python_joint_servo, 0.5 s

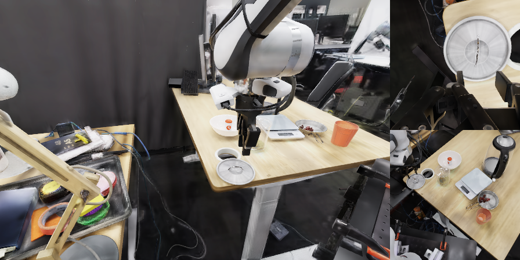R joints 87 44 -69 -135 64 131 102, 464 126 98, -2 3 -100, 76 -65 -4, 46. Camera 216 540 411, 65 -59 -48, -67 -74 -1
arm.servo_j([1.526, 0.766, -1.210, -2.356, 1.108, 2.280, 1.788])
arm.gripper.move(0.046)

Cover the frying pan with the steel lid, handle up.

arm.servo_j([1.483, 0.829, -1.144, -2.312, 1.151, 2.309, 1.831])
